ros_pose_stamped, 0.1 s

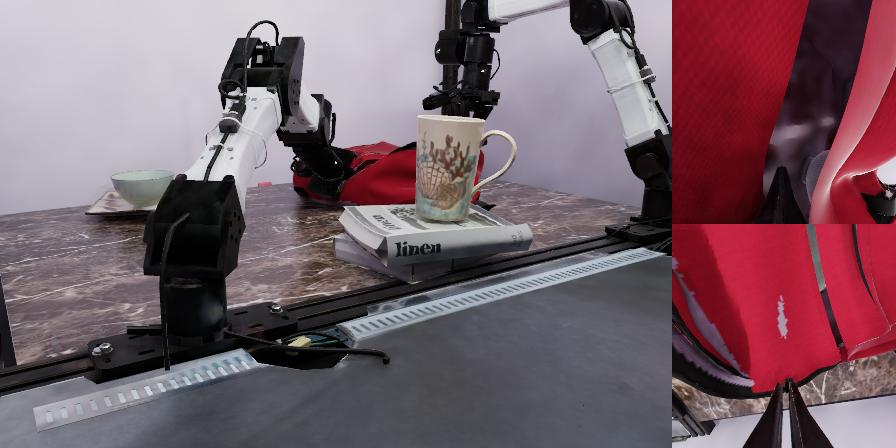R 393 -326 136, 0 11 -99, 97 -23 -3, 9. L 481 -82 24, 36 -71 -60, 12 -61 79, 0. Camera -552 563 269, 83 -49 -25, -51 -86 -1
right_pose: {position: {x: 0.3931, y: -0.3258, z: 0.1356}, orientation: {x: -0.782, y: -0.621, z: -0.033, w: 0.043}}
right_gripper: {position: 0.0087}
left_pose: {position: {x: 0.4811, y: -0.0824, z: 0.0241}, orientation: {x: 0.885, y: 0.136, z: 0.141, w: 0.423}}
left_gripper: {position: 0.0000}

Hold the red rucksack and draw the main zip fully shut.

right_pose: {position: {x: 0.3845, y: -0.3165, z: 0.1541}, orientation: {x: -0.778, y: -0.624, z: -0.051, w: 0.054}}
right_gripper: {position: 0.0000}
left_pose: {position: {x: 0.4753, y: -0.0810, z: 0.0160}, orientation: {x: 0.891, y: 0.138, z: 0.128, w: 0.414}}
